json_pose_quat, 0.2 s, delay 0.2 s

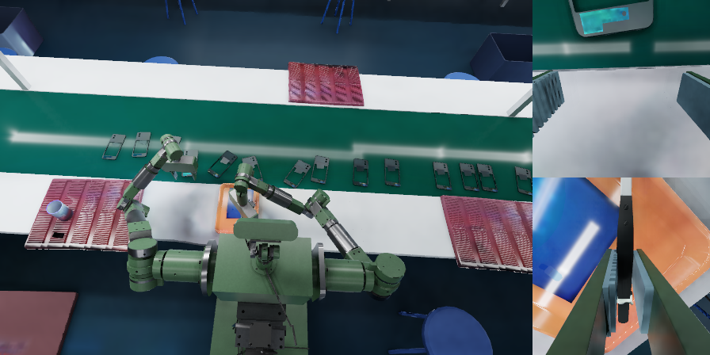R 287 95 48, -1 -1 -100, -78 -63 1, 11. L 469 394 61, 0 -3 -100, -3 -100 3, 86. Camera -193 2 1247, 50 1 -87, 5 -100 2
{"right": {"position": [0.287, 0.095, 0.048], "rotation": [0.005, 0.903, -0.430, -0.005], "gripper": 0.011}, "left": {"position": [0.469, 0.394, 0.061], "rotation": [0.014, 1.000, -0.013, 0.000], "gripper": 0.086}}

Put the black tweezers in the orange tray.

{"right": {"position": [0.278, 0.116, 0.048], "rotation": [0.003, 0.865, -0.502, -0.001], "gripper": 0.006}}
